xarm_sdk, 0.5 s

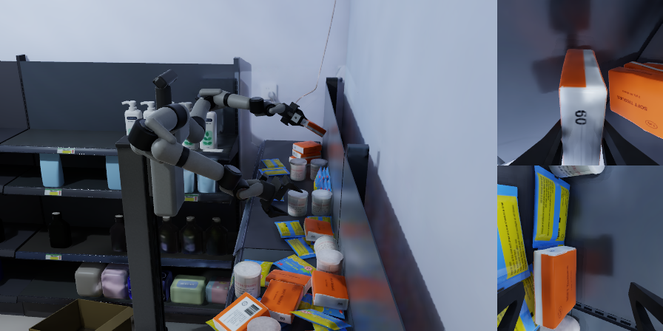R 478 -295 128, 79 36 -49, 50 8 86, 90. L 520 385 222, 75 38 -54, -50 -19 -84, 30. Camera 473 -1756 788, -9 94 -34, 100 9 0
right.set_servo_cartesian([477.9, -295.0, 128.3, 119.6, -6.7, 110.6])
right.set_gripper_position(849)
left.set_servo_cartesian([520.2, 384.9, 221.8, -122.5, 2.7, -64.7])
left.set_gripper_position(287)

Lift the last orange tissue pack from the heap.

right.set_servo_cartesian([483.8, -327.0, 107.4, 115.1, -1.6, 106.4])
left.set_servo_cartesian([516.9, 423.5, 190.4, -121.6, 0.4, -57.0])
left.set_gripper_position(0)
